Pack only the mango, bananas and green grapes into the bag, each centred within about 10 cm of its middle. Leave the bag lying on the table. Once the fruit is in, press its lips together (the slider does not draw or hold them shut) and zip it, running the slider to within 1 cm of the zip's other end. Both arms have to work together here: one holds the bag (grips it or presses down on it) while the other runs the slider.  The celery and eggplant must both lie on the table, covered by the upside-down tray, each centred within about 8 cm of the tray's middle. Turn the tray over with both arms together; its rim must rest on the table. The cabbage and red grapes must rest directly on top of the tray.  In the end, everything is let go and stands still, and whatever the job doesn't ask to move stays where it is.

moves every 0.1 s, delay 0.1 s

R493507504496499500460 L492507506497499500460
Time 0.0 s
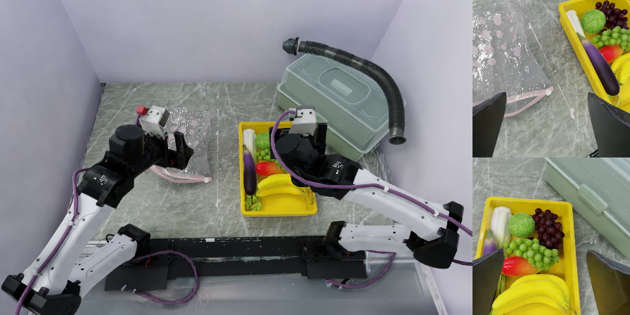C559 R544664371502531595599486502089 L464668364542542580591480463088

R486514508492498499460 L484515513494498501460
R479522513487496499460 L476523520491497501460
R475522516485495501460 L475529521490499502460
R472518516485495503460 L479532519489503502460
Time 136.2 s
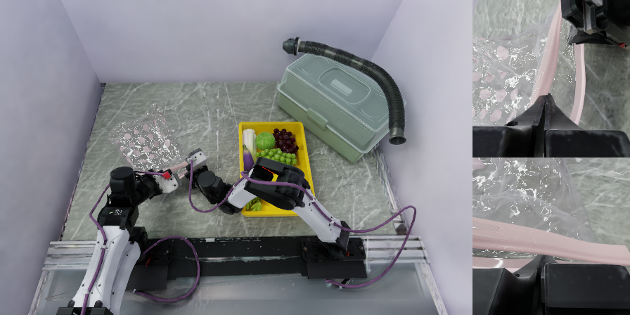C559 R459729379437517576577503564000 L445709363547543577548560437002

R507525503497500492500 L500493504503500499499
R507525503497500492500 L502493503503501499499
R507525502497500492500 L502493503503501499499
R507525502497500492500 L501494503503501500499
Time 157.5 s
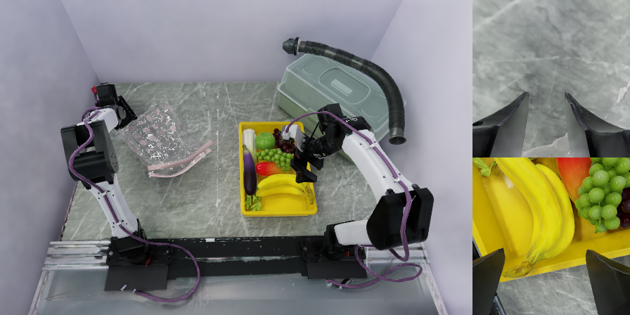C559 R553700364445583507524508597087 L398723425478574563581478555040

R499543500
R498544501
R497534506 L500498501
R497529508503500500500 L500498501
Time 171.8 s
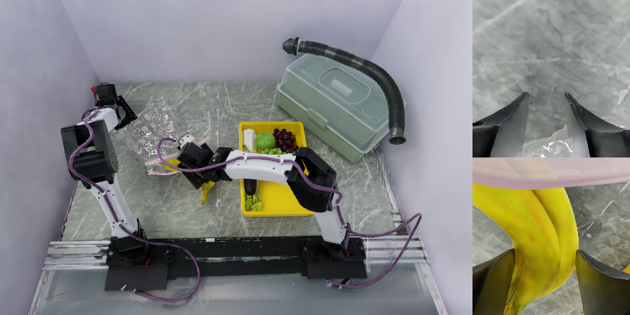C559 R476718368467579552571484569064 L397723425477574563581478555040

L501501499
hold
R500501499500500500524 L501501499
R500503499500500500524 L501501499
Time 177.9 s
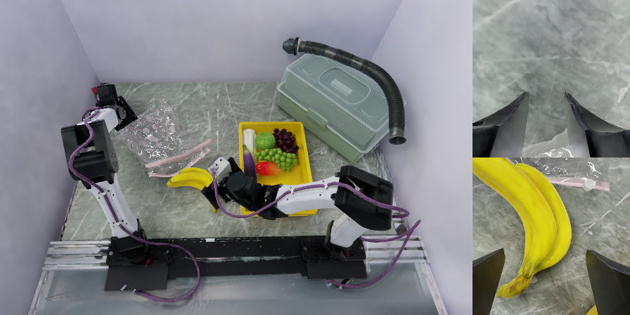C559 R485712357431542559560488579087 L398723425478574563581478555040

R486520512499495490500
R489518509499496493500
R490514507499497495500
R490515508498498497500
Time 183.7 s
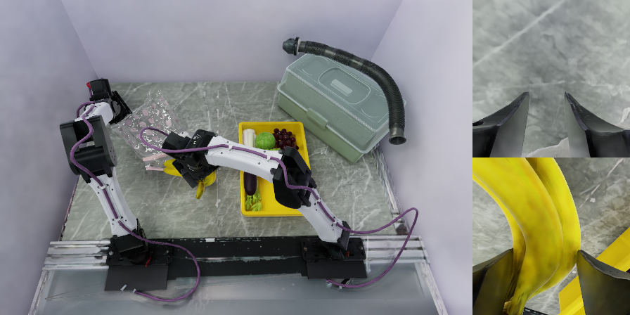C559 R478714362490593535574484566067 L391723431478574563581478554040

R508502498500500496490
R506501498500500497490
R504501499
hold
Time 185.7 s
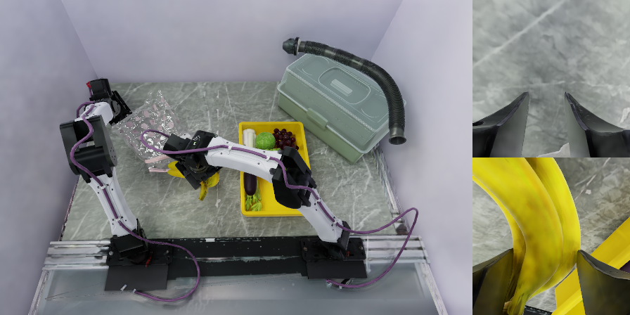C559 R481715362494594534573481565067 L391723431478575563581478554040

R492494513 L503503511490503490500
R492497512502500503490 L505506505489503489500
R493501510502500503490 L506509499488502489500
R498506507502500503490 L505509491490501491500
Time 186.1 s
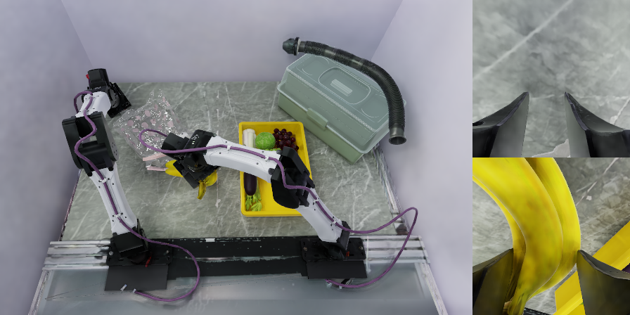C559 R479714363493593535572481566067 L391722438484579559581476553040

R499509507503500504490 L505507490492500494500
R501511506504500505490 L504505490495500495500
R500505506505500507490 L502503493497500496500
R495492509506500509490 L501501496498500497500
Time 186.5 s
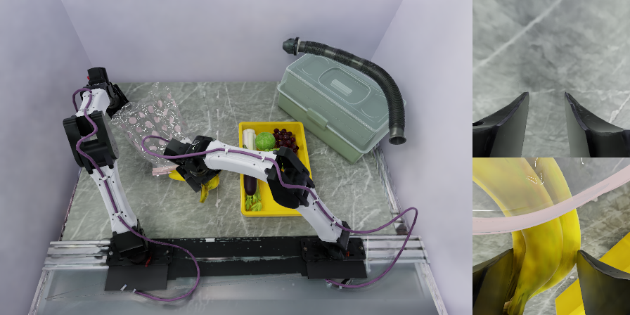C559 R481722362495594534572479566066 L392723436487583555581476554040

R492485509507500511490 L501501497
R492486509507500511490 L500500498
R495489507507500510490
R495490506507500510490
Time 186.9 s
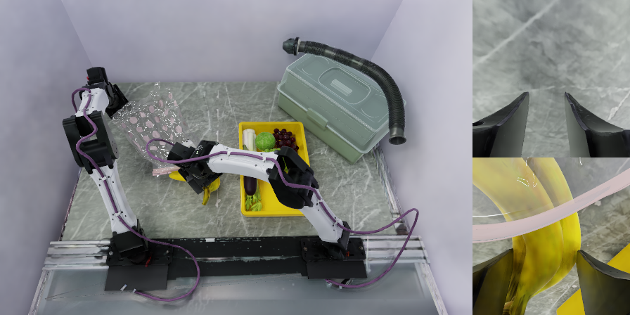C559 R481725363491592537573481566066 L392723436489584554580475555040

R495491506507500510490
R495492505507500509490
R494490506506500508490
R494490506504500506490
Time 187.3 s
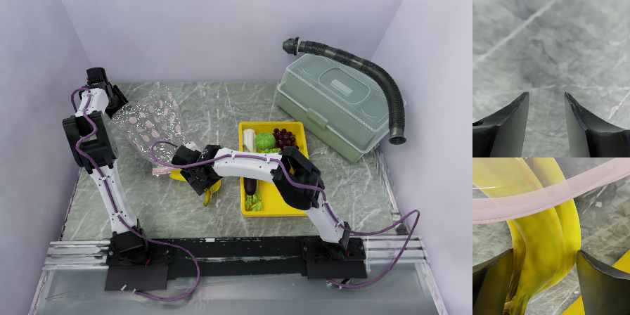C559 R482726363487590541574481565066 L392724435489584553580475555040

R494489506503500506490
R494489506503500505490
R495489505503500505490
R495489505503500505490
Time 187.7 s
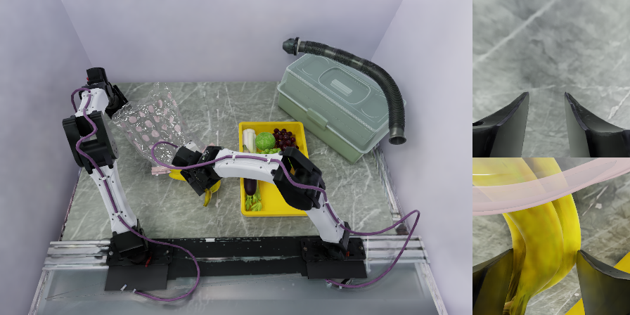C559 R482726363486590542574481565066 L392724435489584553580475555040

R495489504502500505490
R496490504502500504490
R497491503501500503490
R499494502
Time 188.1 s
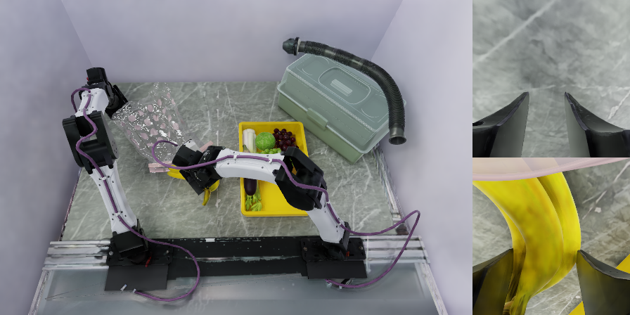C559 R480724364483589543574483564066 L392724436489584553580475555040

R501497501
hold
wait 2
R501498500497501497490
R501495501495502495490
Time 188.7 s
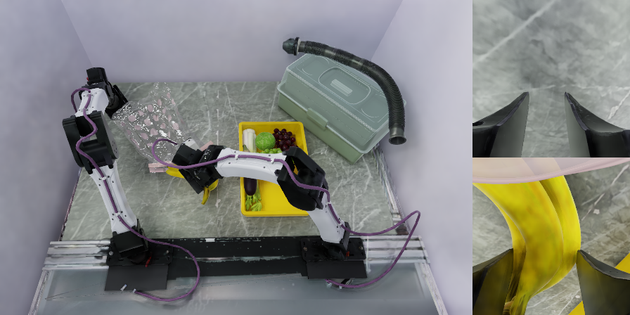C559 R480723364482588544575483565066 L392724436489584553580475555040

R500494501494503495490
R498496502493503494490
R502507500490504490490
R505515497489504489490
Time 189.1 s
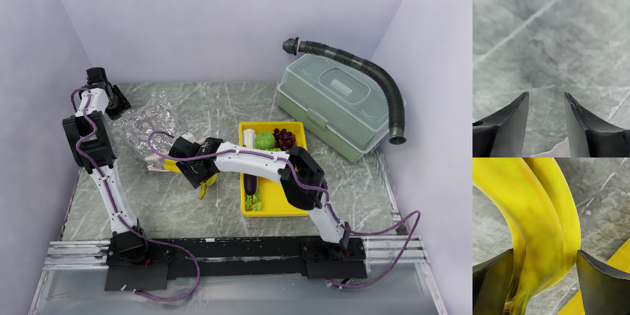C559 R478715366483589543575483564066 L392724436489584553580475555040

R505515496489503489490
R507512496489503489490
R505509496490502490490
R502510498491502492490
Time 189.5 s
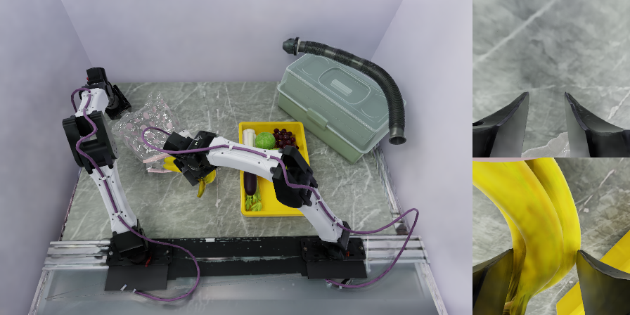C559 R477714367489592539575482564066 L392724436489584553580475555040

R504513498492502493490
R504515498493502494490
R501515500495502496490
R499515501496502498490
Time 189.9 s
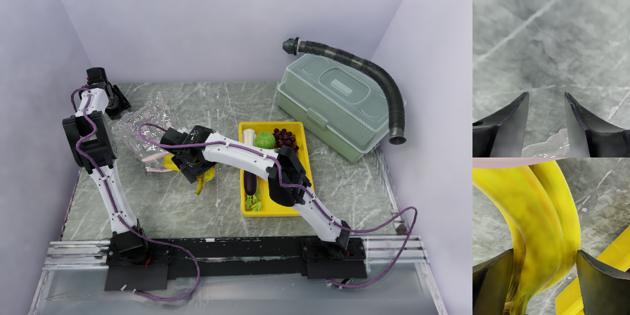C559 R477714367492593537574481564066 L392724436489584553580475555040

R497515501497502498490
R495516503498501500490
R493517505500501502490
R493517505
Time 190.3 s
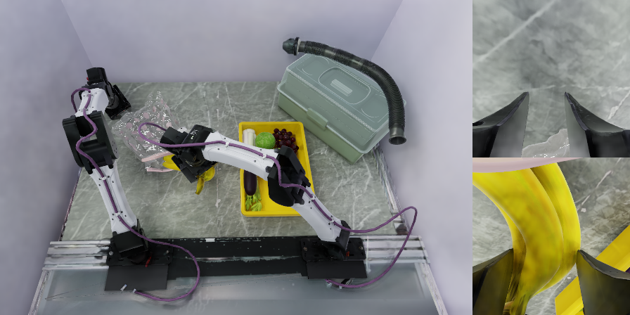C559 R476714368491592537575482564066 L392724436489584553580475555040

R493518506502502504490
R494515507504502505490
R495513506504502504490
R495504506504502504490
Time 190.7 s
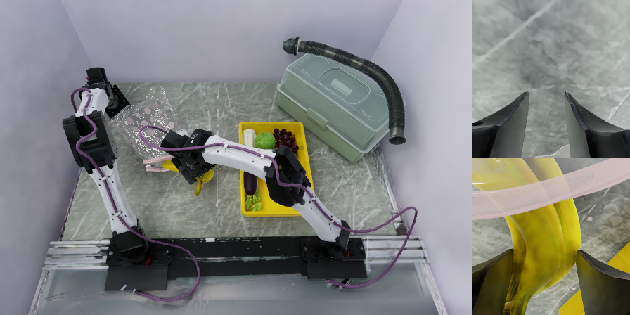C559 R476720368490592538575482564066 L392723436489583554580475555040

R494496507504501504490 L500502498
R496496505503501504490 L501502498
R497496504502501503490 L501502498
R497496504502501502490 L501502498
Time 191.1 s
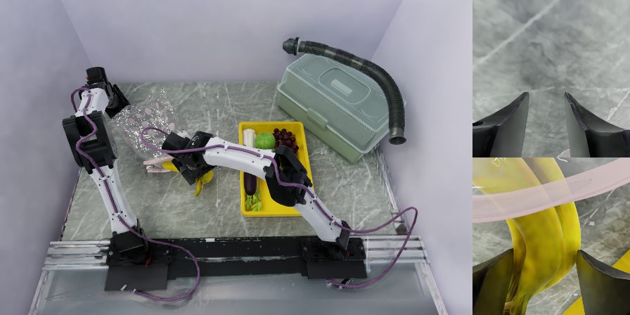C559 R475720368488591539575483563066 L392723436489583554580475555040

R497496504 L501502498
R497496504 L501502498
R497497503 L501502498
R497497503 L501502498
R497497503 L501502498
R497497503 L501502498
R497497503 L501502498
R497497503 L500501498
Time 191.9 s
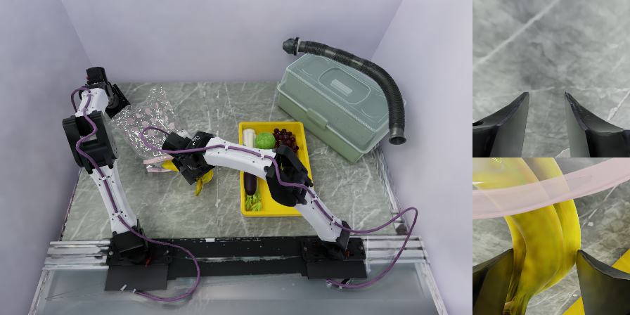C559 R475720369488591540576482563066 L392723436489583554580475555040

R497498502 L501502498
R498499501 L501502498
L501502498
L501502497
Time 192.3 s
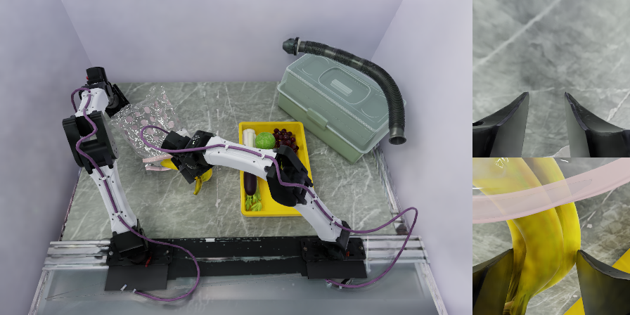C559 R474719369487590541576483563066 L392723436489583554580475555040

R500502500 L501502498
R500502500 L501502498
R500502500 L501502498
R500502500 L501502498
R501503500 L501502498
R501503500 L501502498
R501503499 L501502498
R503503496498501500490 L498502505
R504503493 L495502512
R504503493 L495501512
R506505491496501498490 L494499516
R508508489495501497490 L493494516
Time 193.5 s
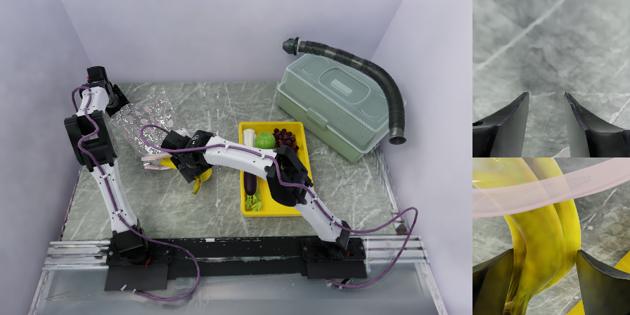C559 R474718370486590541576483562066 L391726438490585552580476556040

R509509487495501496490 L492490519503500501500
R509512487494500495490 L493491517504500501500
R510515486494499494490 L494491513504500501500
R510516486493499493490 L495490510505500501500
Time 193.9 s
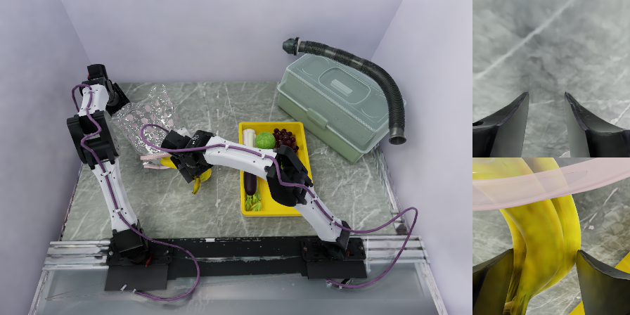C559 R473718370486590541578484561066 L391727440490586550579477556040

R510518486493499493490 L495489511505500501500
R509521485492499492490 L494488512506500502500
R509523486492499492490 L495488512506500502500
R509523485492499492490 L495489511506500501500
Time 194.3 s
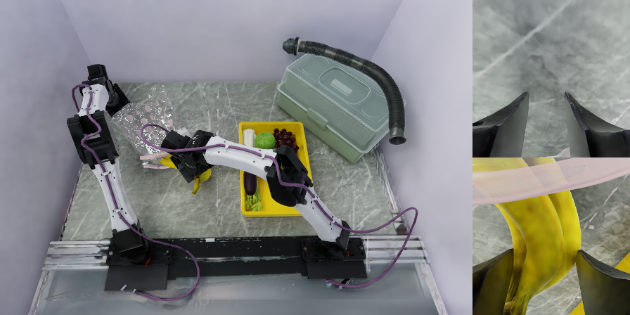C559 R473718370486590541578484561066 L391726440490586550579477556040

R511522485492498492490 L495491510505500501500
R511521485493498492490 L496492509504500501500
R511520485493498492490 L497495506503500501500
R511520485493498492490 L499500503
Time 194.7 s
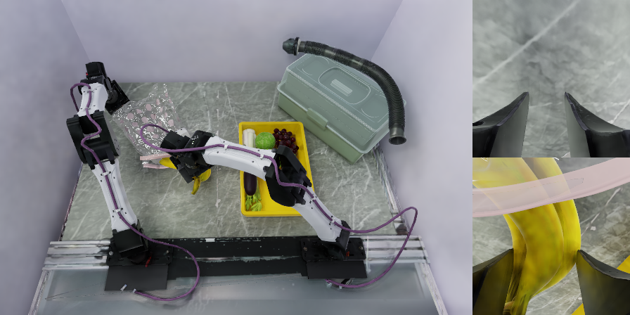C559 R473719370486590541578484561066 L389723443489584554580475555040

R511519486493498493490 L501504499
R510515489494499494490 L501505498
R507509493496499496490 L502505497
R505505495498500497490 L502505497
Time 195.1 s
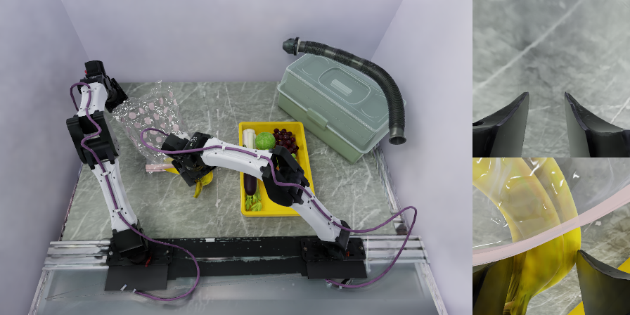C559 R475723367491593536576484562066 L389723443488583555580475555040

R503503498 L501505497
R502502499 L502505497
L502505497
L501504497
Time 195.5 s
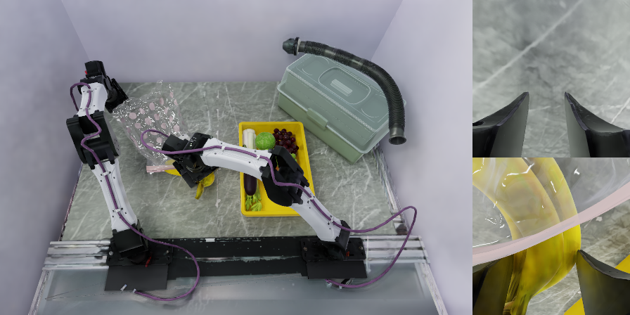C559 R476724367492593535576483563066 L389723443489583554580475555040

L501502498
hold
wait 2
L503500498
L506500496
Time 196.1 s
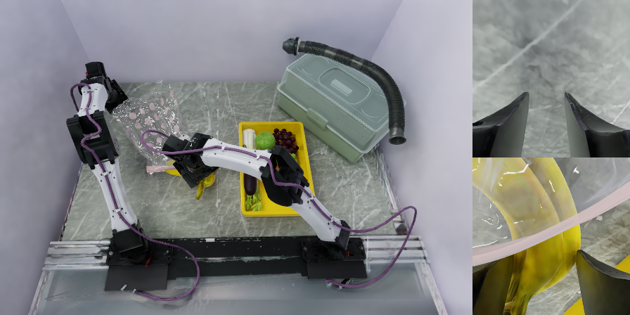C559 R476724366493594534576483562066 L389724442489584553580475555040

R496501503503501504490 L509499495
R494503505505502507490 L510493497
R491503508509502511490 L506483502504500501500
R486496512512502515490 L504475507506499502500
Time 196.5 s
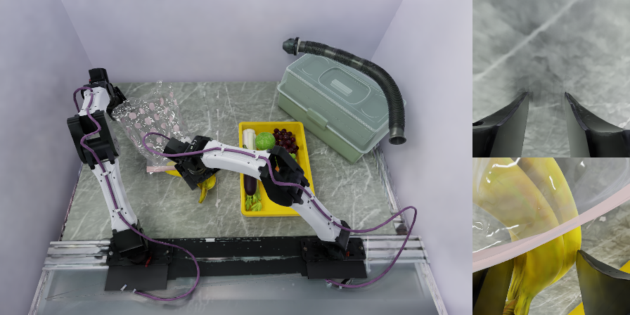C559 R478728366493594535577483562065 L391731438491587548579477557040

R483491515513501515490 L503470510508499502500
R481492517514501516490 L502470509507499502500
R479493519516501517490 L502471508507499502500
R478494520517501518490 L502471507507499502500
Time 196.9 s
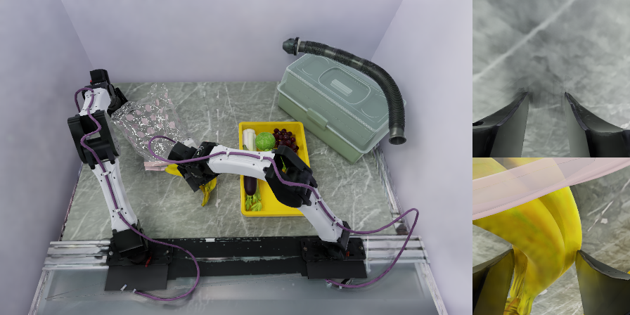C559 R478728366485590541578485561065 L391731439491587549579477556040

R477494521517501518490 L502472507506499502500
R476495522516501518490 L501477506505499502500
R478495519513501515490 L499488504503499501500
R481496516509500511490 L498500502
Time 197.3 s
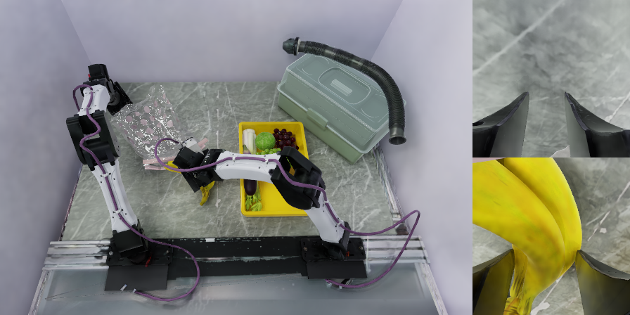C559 R476728368477583550580487558065 L392724440490584554580475555040

R484496512506499508490 L497505500
R487497508504499506490 L497505500
R491498507503499504490 L497505500
R492498506503499503490 L498505500
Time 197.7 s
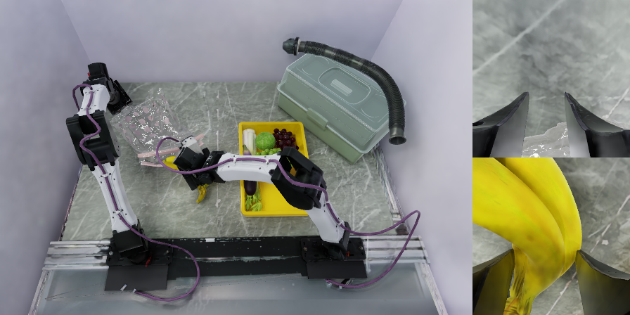C559 R473728370473580554581489557065 L392723441490583554580474555040

R493499505502499503490 L499505500
R496499504 L499505500
R498500503 L499505500
L499504500
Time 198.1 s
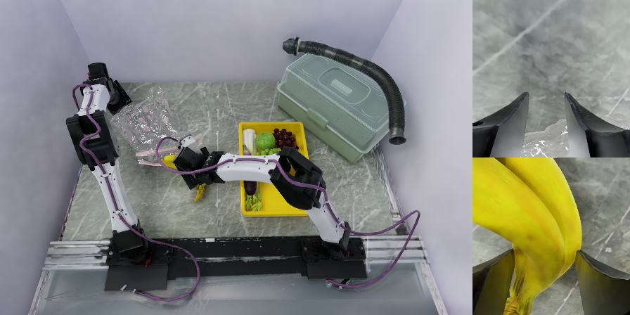C559 R471727371470578555581491558065 L392723441490583554580474555040

L500504500
L500504500
L500505500
L500505500
L500504500
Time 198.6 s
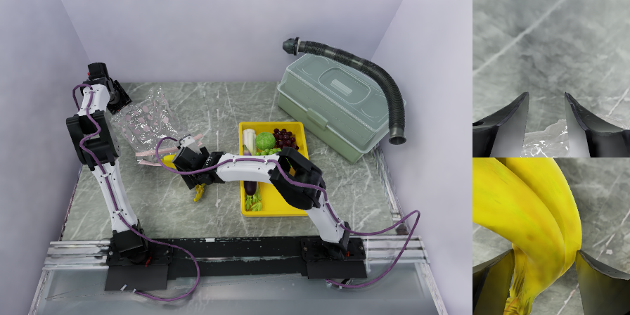C559 R471727371469577555581491558065 L392723441490583554580474555040

L500503500
hold
hold
hold
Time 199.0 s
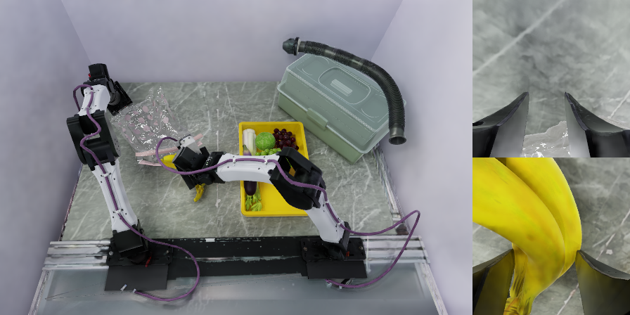C559 R471727371469578555581491558064 L392724441490584554579474555040

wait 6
R504499494497502497490
R506498489494503494490
R509497482489506490490
R511496477485509488490
R511496471482511487490
R512496467481512487490
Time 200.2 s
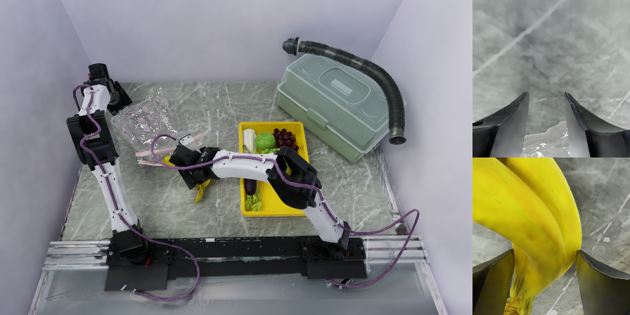C559 R473727368481585549583488554064 L392724441490584554579474555040

R513496464480513487490
R514497463479514487490
R514497466480514488490
R513496470481513490490
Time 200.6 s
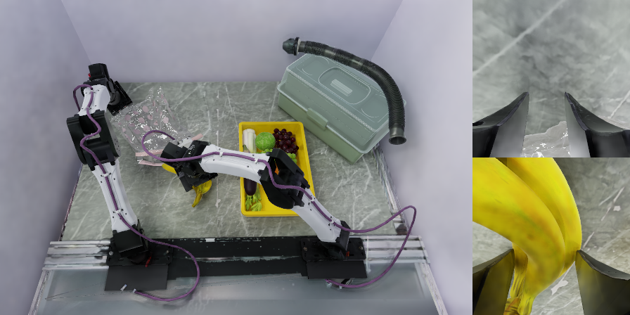C559 R474726362495594534588487546064 L392724441490584554579474555040

R513497474485510491490
R512498478488507493490
R510497485492505495518
R507496489495504497518
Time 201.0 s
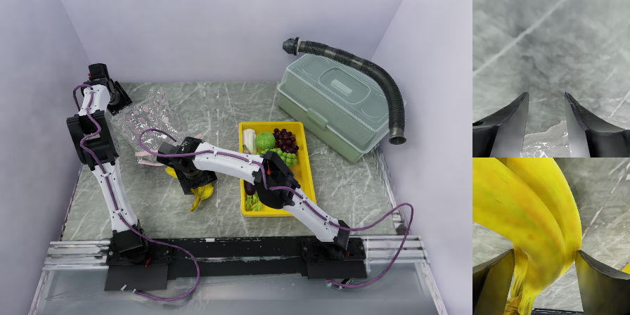C559 R476726357503597524590487542064 L392724441490584554579474555040

R505497492496503497517
R503497494498502498500
R501497496
R501496496
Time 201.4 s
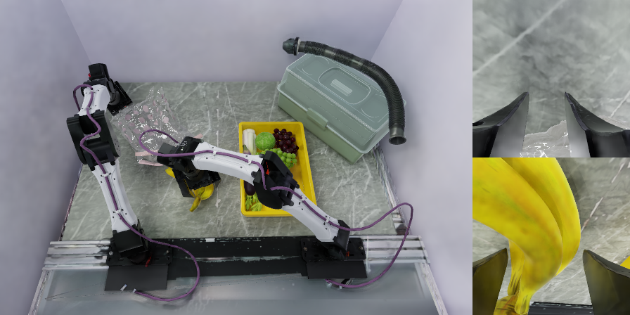C559 R477727356506597522590486541081 L392724441490584554579474555040

R500496497
R499496498
R499498498
R501486497501498500500
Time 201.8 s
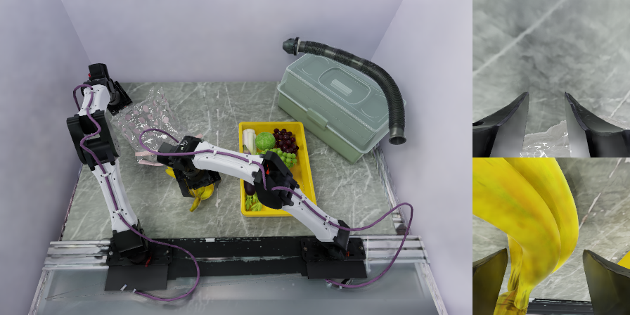C559 R478726355506598521591486540081 L392724441490584554579474555040

R502473496503496500500
R504452496506493500500
R505436495508490501500
R508434493511486500500
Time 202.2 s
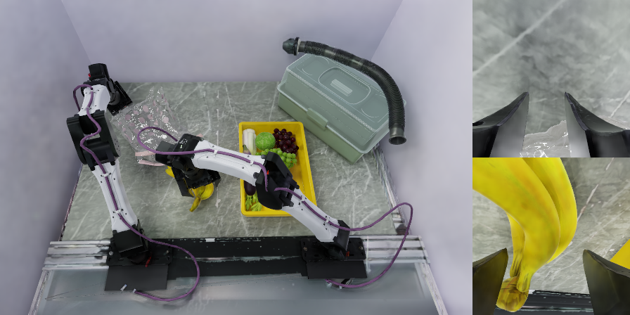C559 R477718354505597522590486542081 L392724441490584554579474555040

R511437491514483500500
R512450490517480499500
R509459490519478500500
R507471492521477500500
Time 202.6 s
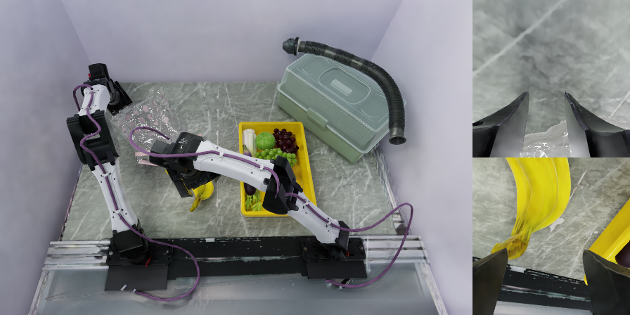C559 R480705348502595532582480554081 L392724441490584554579474555040

R500479495522476501500
R496482496523476503500
R493480497523476504500
R492479497523476505500
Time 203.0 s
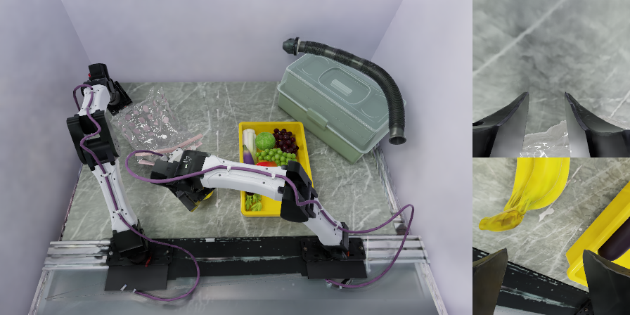C559 R482704342496589545567469568081 L392724441490584554579474555040

R491477498523477507500
R492480500523477507500
R492482500523477507500
R491484502524477507491
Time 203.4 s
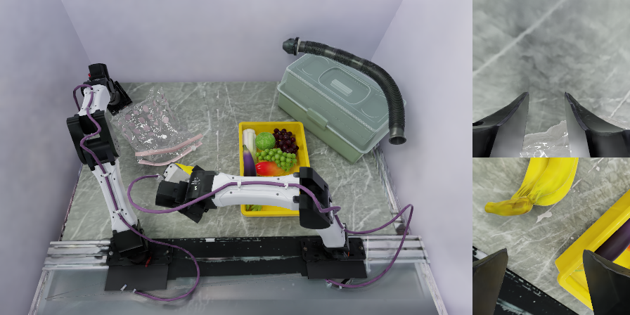C559 R482703339485583554553461575081 L392724441490584554579474555040

R490485503524477507491
R489487504524477507493
R489487505523477507500
R489487505523478508500
